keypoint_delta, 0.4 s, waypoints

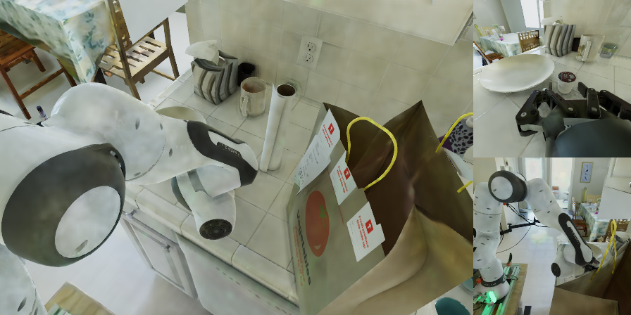R -59 740 614, -6 37 93, 100 0 6, 67. Camera 762, 0 78 62, 100 0 0

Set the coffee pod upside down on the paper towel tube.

R501502506542499503461499498
